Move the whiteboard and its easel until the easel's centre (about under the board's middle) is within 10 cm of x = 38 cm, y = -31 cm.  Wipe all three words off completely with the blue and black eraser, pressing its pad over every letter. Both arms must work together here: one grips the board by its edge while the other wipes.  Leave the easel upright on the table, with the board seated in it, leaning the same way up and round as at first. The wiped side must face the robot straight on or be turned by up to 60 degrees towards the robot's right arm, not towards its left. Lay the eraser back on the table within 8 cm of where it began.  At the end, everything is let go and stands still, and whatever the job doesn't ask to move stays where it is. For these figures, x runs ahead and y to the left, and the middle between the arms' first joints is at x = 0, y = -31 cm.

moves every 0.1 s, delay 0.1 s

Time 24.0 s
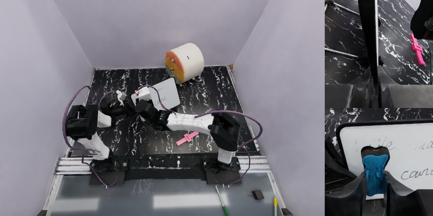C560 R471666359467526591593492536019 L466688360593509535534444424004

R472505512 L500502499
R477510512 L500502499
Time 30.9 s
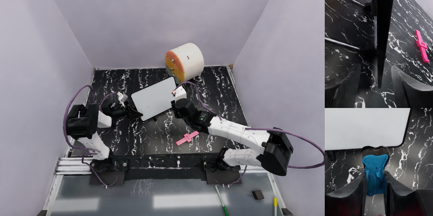C560 R518671352472548583592489538019 L465693359592514537538443427048

R516535484471499489490 L465471480504503497500
R510524485479499492490 L477473481504505496500
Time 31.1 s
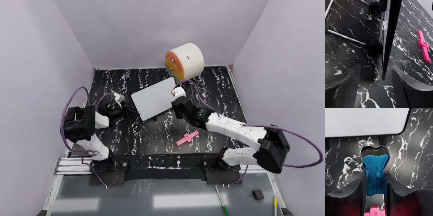C560 R521678351476563574591488539019 L458691358590515540541444428048

R510522485480500493490 L482471474503507496500
R509521486480500493490 L484469469501508495500
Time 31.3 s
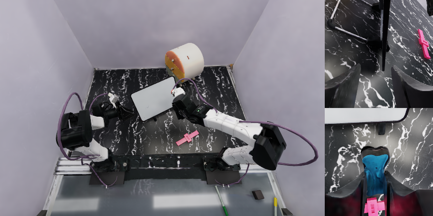C560 R523681350479569569591488540019 L454690356590515541542445428048

R508517490482500494490 L485468472501507495500
R510521490480501493490 L490468482503506495500
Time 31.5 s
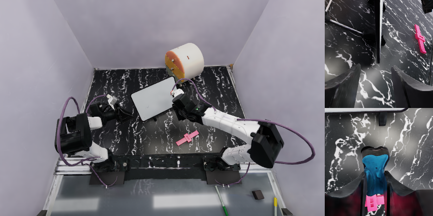C560 R525685348482577561590488541019 L451687352590516540542446427048

R512525488478500492490 L500476485501506493500
R510534489477500491490 L504482488500505492500
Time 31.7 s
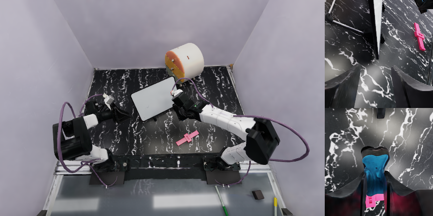C560 R526688348486582555590488541019 L450687350591517538541445427048

R508539490477500491490 L503480495502504493500
R505530490482499493490 L501478499504503493500
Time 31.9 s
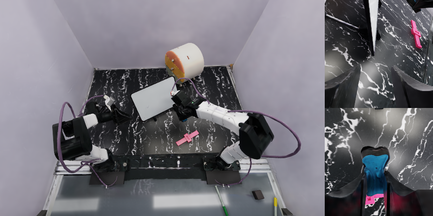C560 R528695347491589545590488541019 L450687349591517537540444428048

R502524492487499495490 L501477500504503493500
R499518495491498497490 L500478502505502494500
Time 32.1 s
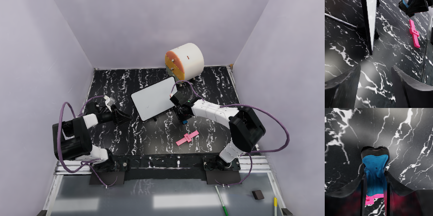C560 R529700346494592540590488542019 L451687348592516536539443428048

R498517498492499498490 L500481503504502495500
R498517499493499498490 L500487502503501496500
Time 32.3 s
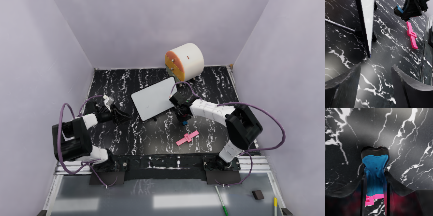C560 R530704345496594535590488542019 L451683348593513536536444425048

R497510500495499499490 L500493502
R495506501 L499497501
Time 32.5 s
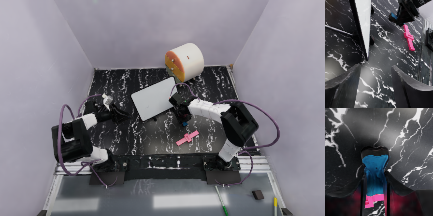C560 R530707345498595532590488542019 L451681349593510535535444424048

R495504501
R495506501 L500502499
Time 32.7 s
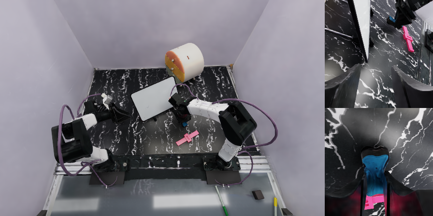C560 R530707345498595532590488543019 L451681349593509535534445424048

R496508500 L500503499
R498510498 L500503499
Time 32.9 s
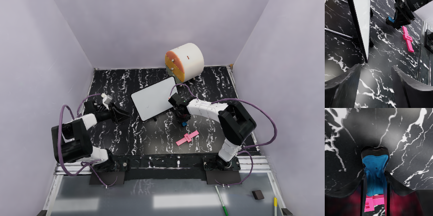C560 R529708346497594533590488543019 L450681349593509535534445424048

R499511497497499500490 L501503499
R501510495496499499490 L501503499
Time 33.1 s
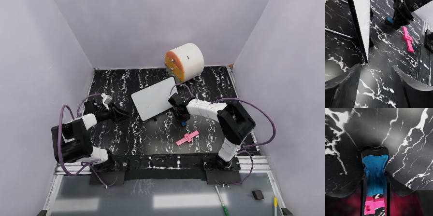C560 R529708347496594533590489543019 L450681349593509535534445424048

R502509493496499499490 L501503499
R503507493496499499490 L501503499
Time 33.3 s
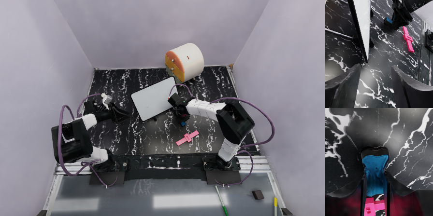C560 R528709347496594533590489543019 L450681349593509535534445424048

R502505493497499499490 L500503499
R503505493496499499490 L500502500
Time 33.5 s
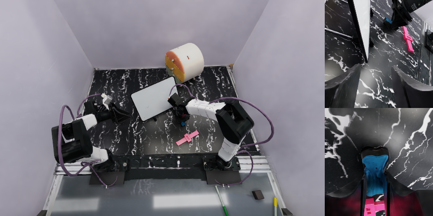C560 R528709347496594533590489543019 L451681349593509535534445424048

R504505492496499498490 L500502500
R504505493496499498490 L500502500
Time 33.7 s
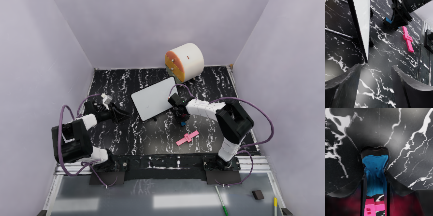C560 R528710347495594533590490543019 L451681349593509535534445424048

R504504493497500498490 L500502500
R504503494497500498490 L500502500
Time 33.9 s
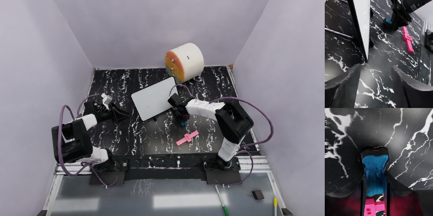C560 R528710346496595531589490543019 L451681349593509535534444424048

R503501495
R502500497
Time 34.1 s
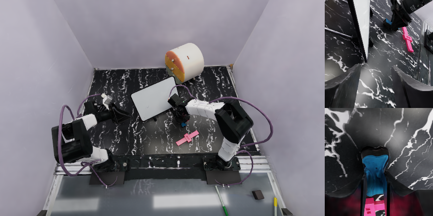C560 R529711345496595530589490544019 L451681349593509535534444425048

hold
hold
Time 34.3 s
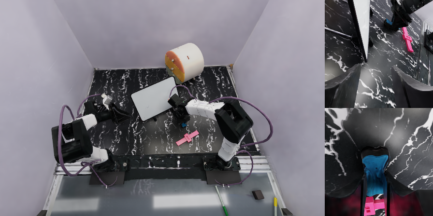C560 R529711345497596529589489544019 L451681349593509535534444425048

hold
R499499501
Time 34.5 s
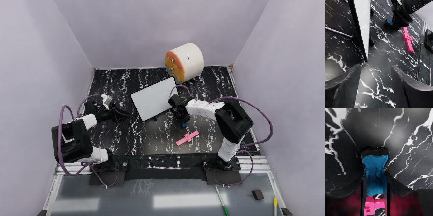C560 R529711345497596529589489544019 L451681349593510536535444425048

R499499502
R498499501
R498499502
R499499502
R499499502
R499498502501500501532
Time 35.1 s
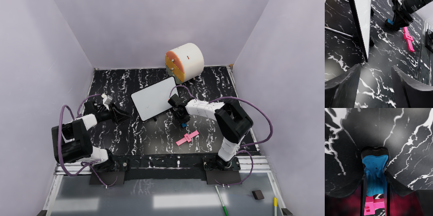C560 R529711345497596529589489544019 L450681349593510536535444425048

R498496502501500501532
R499494502501500501526
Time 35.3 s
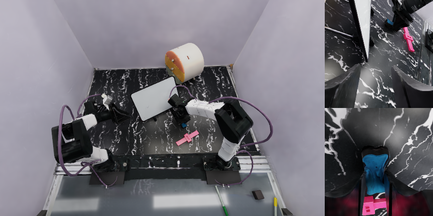C560 R529711345497596529589489544048 L450681349593510536535444425048

R499491501
R499479497
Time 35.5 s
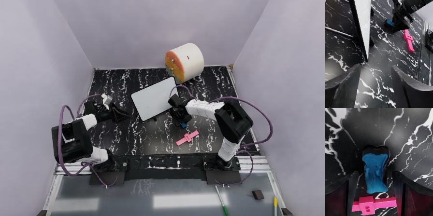C560 R530711345498596529589489544050 L450681349593510536535444425048

R499466494
R498451492
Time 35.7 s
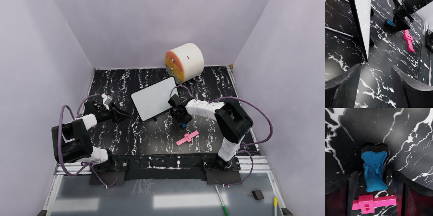C560 R531710343499596527589488544050 L450681349593510536535444425048

R498440492503501503500
R498435489503501503500
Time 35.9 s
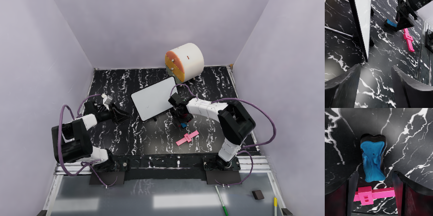C560 R530703343498596528589489544050 L451681349593510536535444425048

R500437485
R502455485
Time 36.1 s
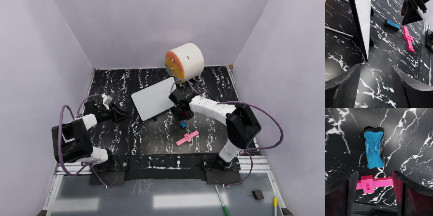C560 R530696343497595530590490543050 L451681349593510536535444425048

R503473488
R503486491
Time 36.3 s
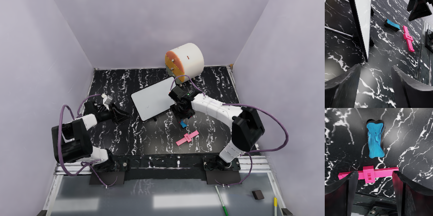C560 R530689341497595530590490543050 L450681349593510536535444425048

R502491494
R499491497
